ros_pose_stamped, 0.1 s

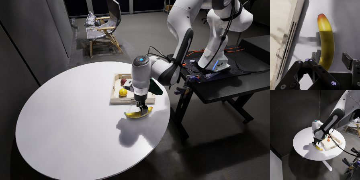R 614 237 58, -2 -1 -100, -12 99 -1, 61. Camera 774 725 701, -18 -71 -68, -97 25 0
pose: {position: {x: 0.6136, y: 0.2374, z: 0.0582}, orientation: {x: 0.058, y: -0.998, z: 0.004, w: 0.011}}
gripper: {position: 0.0613}

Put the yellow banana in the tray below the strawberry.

pose: {position: {x: 0.6214, y: 0.2401, z: 0.0193}, orientation: {x: 0.059, y: -0.998, z: 0.001, w: 0.000}}
gripper: {position: 0.0614}
